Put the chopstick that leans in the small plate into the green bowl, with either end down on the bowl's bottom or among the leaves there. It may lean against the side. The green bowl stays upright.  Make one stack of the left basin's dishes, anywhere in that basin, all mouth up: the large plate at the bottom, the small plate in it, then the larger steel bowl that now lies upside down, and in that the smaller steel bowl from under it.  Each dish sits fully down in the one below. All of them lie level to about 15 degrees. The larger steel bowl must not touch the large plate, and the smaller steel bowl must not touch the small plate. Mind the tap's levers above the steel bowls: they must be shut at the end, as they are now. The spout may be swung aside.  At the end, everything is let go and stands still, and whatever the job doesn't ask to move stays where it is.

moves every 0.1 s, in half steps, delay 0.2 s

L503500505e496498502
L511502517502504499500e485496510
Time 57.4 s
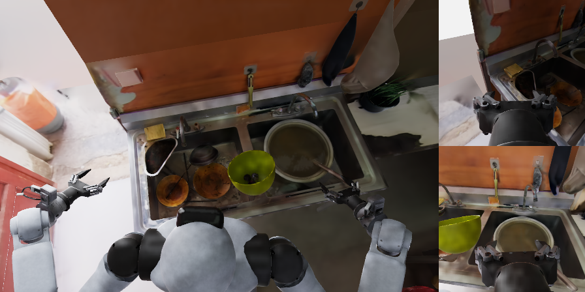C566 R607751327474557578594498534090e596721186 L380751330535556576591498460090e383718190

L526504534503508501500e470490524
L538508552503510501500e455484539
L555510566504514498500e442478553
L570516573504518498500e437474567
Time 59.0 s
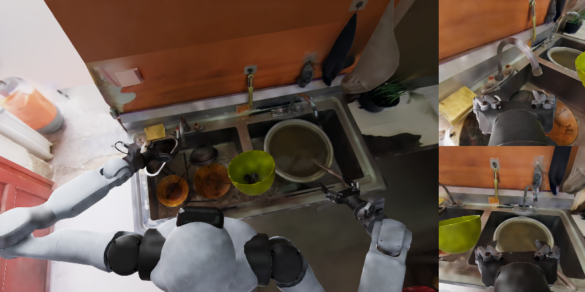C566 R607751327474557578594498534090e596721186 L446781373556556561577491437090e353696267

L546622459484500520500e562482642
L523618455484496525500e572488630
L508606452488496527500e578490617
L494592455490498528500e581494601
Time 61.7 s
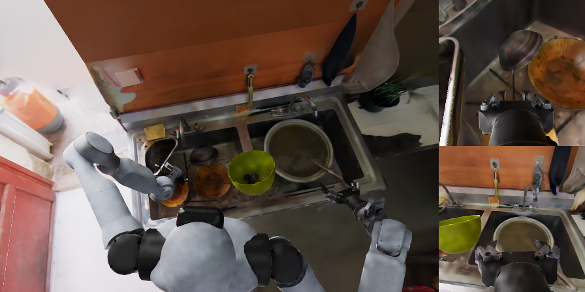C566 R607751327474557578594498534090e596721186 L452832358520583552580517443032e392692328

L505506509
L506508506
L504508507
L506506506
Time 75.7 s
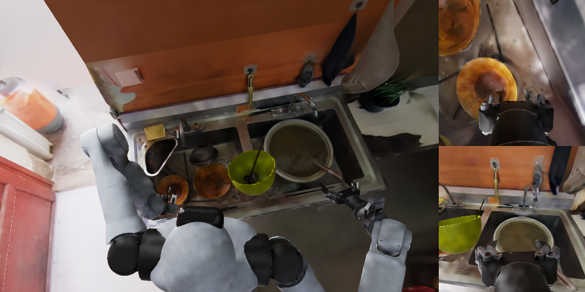C566 R607751327474557578594498534090e596721186 L433839317507598519479520404050e406686334

L500510504
L502510504e516508507
L502510504e518508508
L498510505
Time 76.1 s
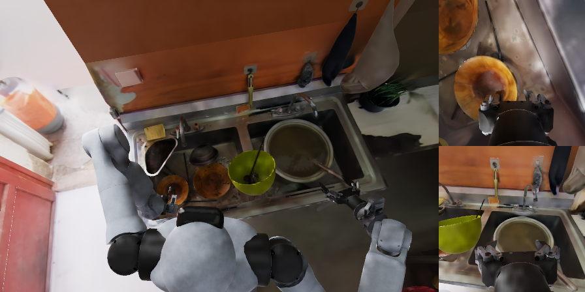C566 R607751327474557578594498534090e596721186 L433841317507598519480520404050e407688335

L497506504
hold
hold
hold
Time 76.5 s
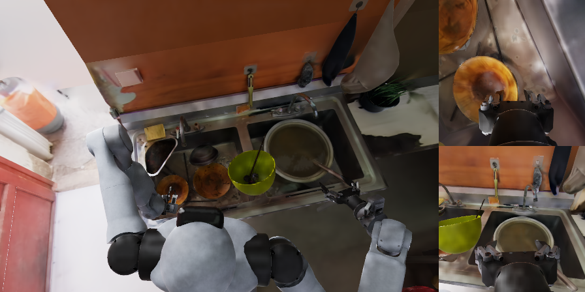C566 R607751327474557578594498534090e596721186 L433842318506598519479520404050e409689336

L501502502500500500460
L501502502500500500460
L500500500500500500462
L500500500500500500481
L500500500500500500488
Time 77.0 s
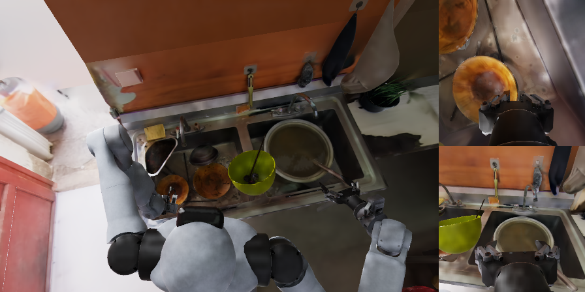C566 R607751327474557578594498534090e596721186 L433843318506598519479520404013e409689336

L500500500500500500488
L500500500500500500488
L500488500
L500476500504500500490
L499470498
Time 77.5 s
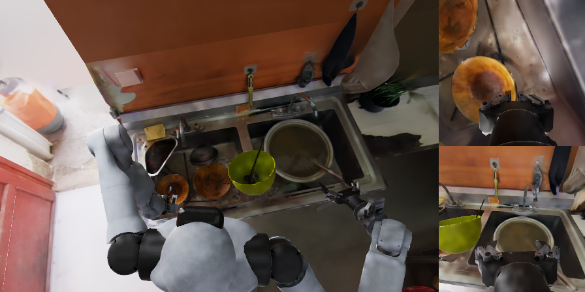C566 R607751327474557578594498534090e596721186 L433842318506598520479520404013e409689336

L496470493503500501490
L497470495504500500491
L496470493504500498493
L497476495502500499494e506478499
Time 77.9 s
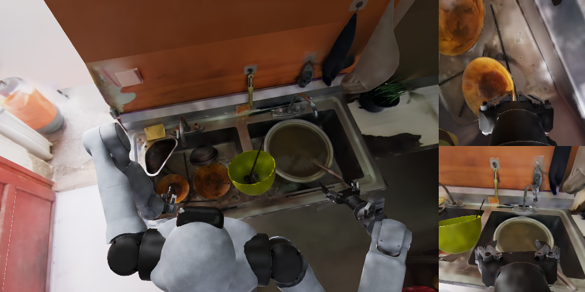C566 R607751327474557578594498534090e596721186 L434836319507597524479525405006e408684335

L498476496503500501500e509478500
L497472495503500501500
L496470493504500500500
L498468501506500499500
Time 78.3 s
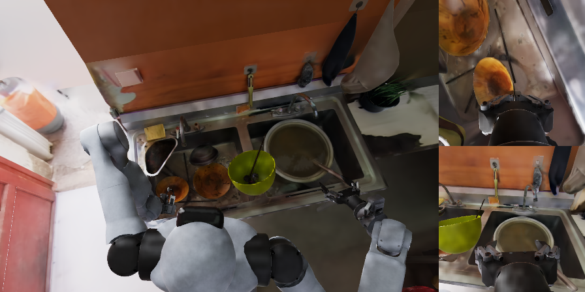C566 R607751327474557578594498534090e596721186 L434832318507596526479527406003e408681334

L499468498
L499468503504500500498e506472494
L499474503e508480498
L499486498
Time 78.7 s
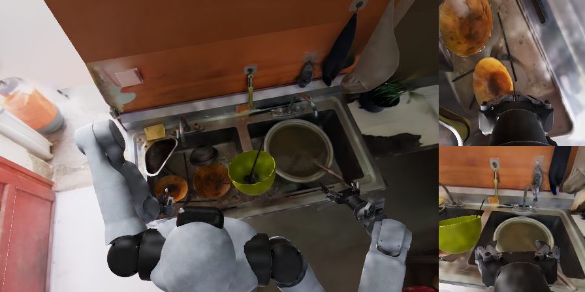C566 R607751327474557578594498534090e596721186 L433825318508595529480530407003e407676333

L500494500
hold
hold
hold
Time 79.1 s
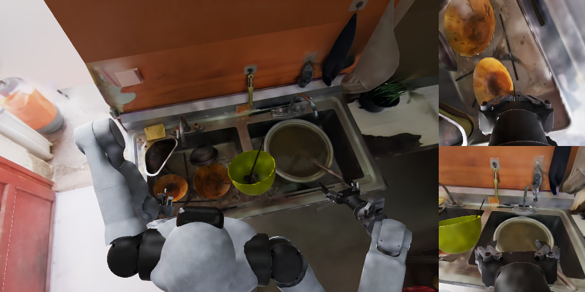C566 R607751327474557578594498534090e596721186 L433823318508595529480530407003e409674333

L518498520508510498498e516506507
L568498561522532495498e562518525
L637498587534556488498e614532540
L699492580539568479498e645542539
L708490541532564475498e637542525
L656490510519544480498e594532512
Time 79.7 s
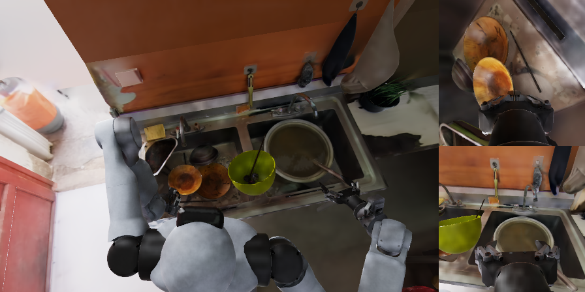C566 R607751327474557578594498534090e596721186 L458822333528585543454552428003e425678338

L564498499507518492498e539514504
L514500501
hold
hold
